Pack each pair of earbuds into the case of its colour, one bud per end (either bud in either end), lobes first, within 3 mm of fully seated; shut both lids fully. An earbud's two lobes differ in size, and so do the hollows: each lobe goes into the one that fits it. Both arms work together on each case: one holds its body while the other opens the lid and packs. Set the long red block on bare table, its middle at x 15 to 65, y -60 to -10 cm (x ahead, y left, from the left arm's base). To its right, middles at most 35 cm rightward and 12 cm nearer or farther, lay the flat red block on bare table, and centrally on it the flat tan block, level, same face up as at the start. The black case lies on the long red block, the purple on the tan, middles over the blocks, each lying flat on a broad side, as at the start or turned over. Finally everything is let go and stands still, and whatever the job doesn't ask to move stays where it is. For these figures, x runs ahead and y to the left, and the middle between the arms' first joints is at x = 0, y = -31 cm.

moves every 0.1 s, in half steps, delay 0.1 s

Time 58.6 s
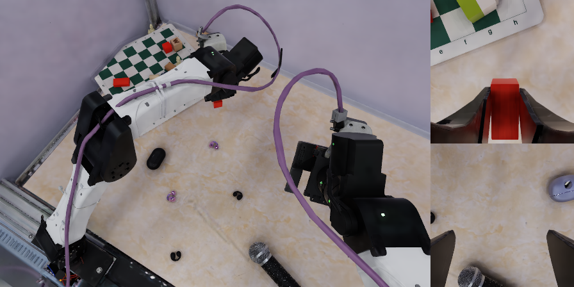C566 R554643291516581557596500473087 L501665362484577562597500525024

L533554486
L527562492504496503490
L520558498
L514562504
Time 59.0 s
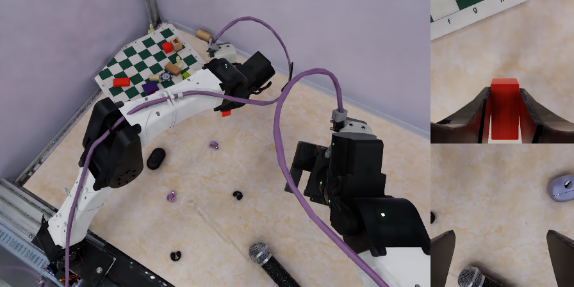C566 R554643291516581557596500473087 L506668357484576563597500525024

L512566505
L508568507
L507566508
L507560508
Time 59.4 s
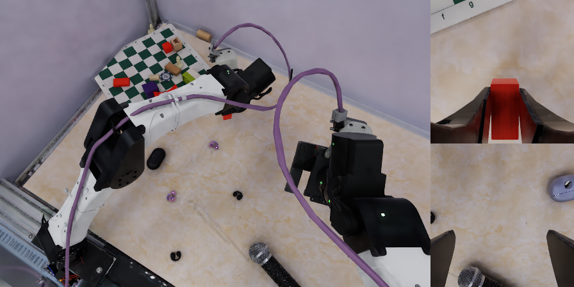C566 R554643291516581557596500473087 L507672357484576563597499525024

L508556510
L507556508
L507558508
L504558507
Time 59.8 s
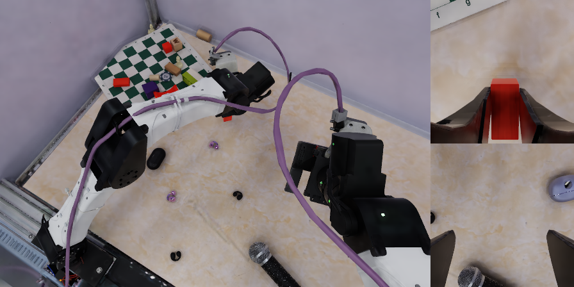C566 R554643291516581557596500473087 L507674357485576563597499525024

L504552507
L504546507
L504542507
L503540505
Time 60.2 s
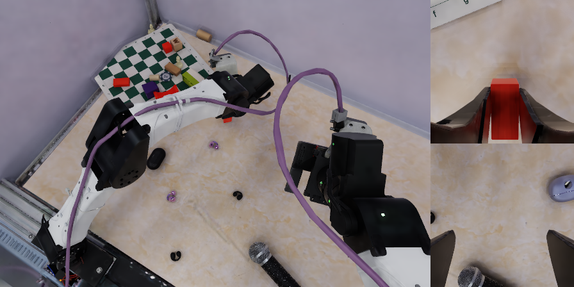C566 R554643291516581557596500473087 L507676357485576563597499525024

L503540505
L502538503
L501524502
L504502503
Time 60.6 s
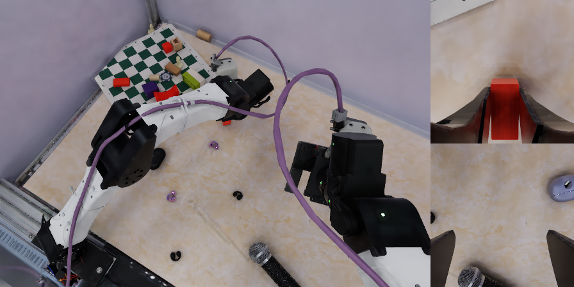C566 R554643291516581557596500473087 L507682357482576562597502526024

L506490503
L504488503
L503488501
L503490501
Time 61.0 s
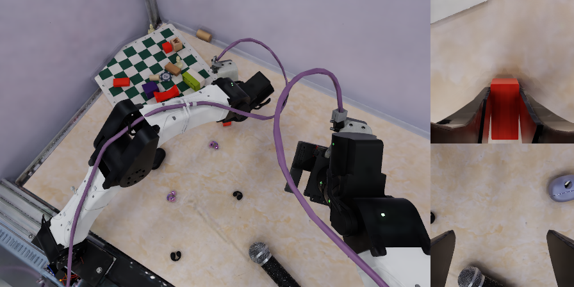C566 R554643291516581557596500473087 L507682357482576563597502526024

L503490501
L501490502
L501490502
L503490501
L503490501
L503490501
L501490502
L501490502
L501490502
L501492502
L501492502
L501492502
L501492502
L501492502502500499524
L503492501502500499524
L503492501502500499522
L501492502
L501494502
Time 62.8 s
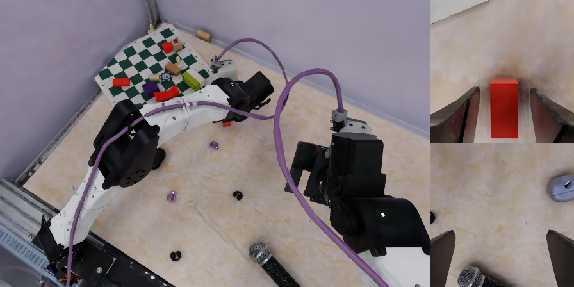C566 R554643291516581557596500473087 L507682357482576563597501526047

L501496502
hold
hold
hold
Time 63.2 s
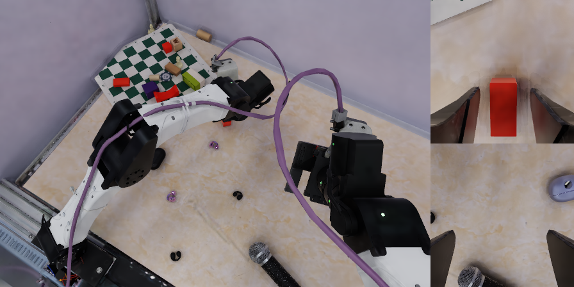C566 R554643291516581557596500473087 L507681358482575563597501526047

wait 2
L502480499
L502458499
L502434499
L498420497
L482416501495500503523
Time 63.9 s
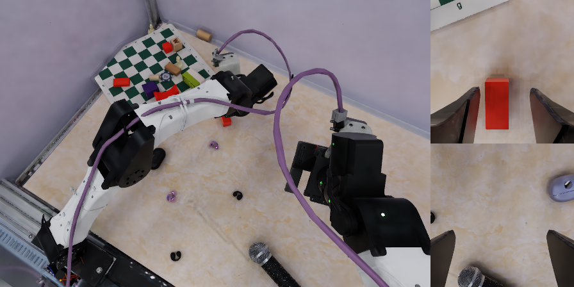C566 R554643291516581557596500473087 L509675359484575565597499526047

L469418506493502504523
L444452522491502505517
L427482538491504505500
L412506556490504503500
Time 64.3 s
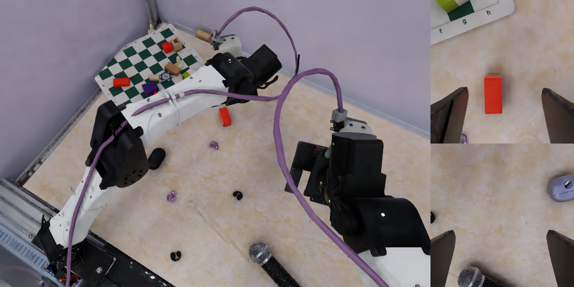C566 R554643291516581557596500473087 L508661361486573567597496526069

L430526546490506503500
L439536543491508500500
L448538538492512498500
L441536542494514497500
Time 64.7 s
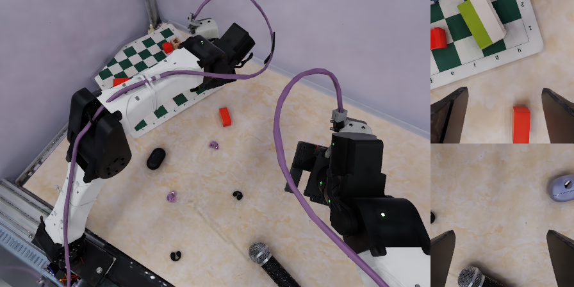C566 R554643291516581557596500473087 L495660370482573566596497528069

L454526537494514494500
L442520544499512494500
L440520540501514493500
L431526536500516496500
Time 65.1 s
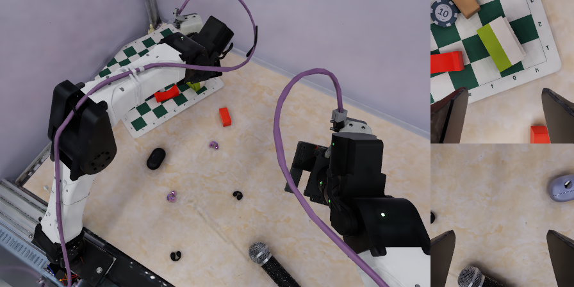C566 R554643291516581557596500473087 L485661376484573567596497527069

L447524532499514494500
L443520534502514495500
L440522529504514495500
L429528524503516496500
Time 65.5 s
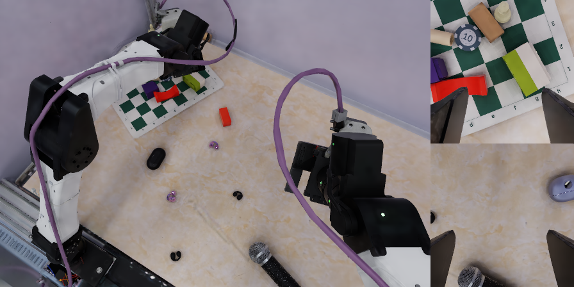C566 R554643291516581557596500473087 L475661381486572568597495525069

L441524521503514496500
L438518525505514497500
L437518519508516498500
L427524513508518498500
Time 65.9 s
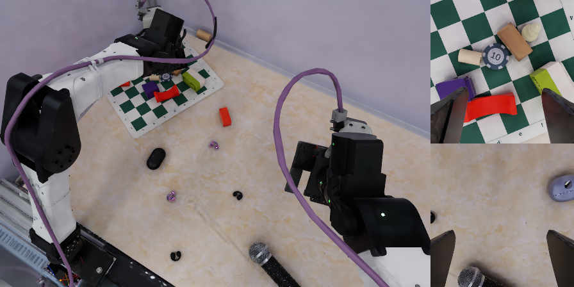C566 R554643291516581557596500473087 L463662384486569571597495524069

L438520512506516499500
L437514515509516500500
L439514509512516500500
L429520501510518501500
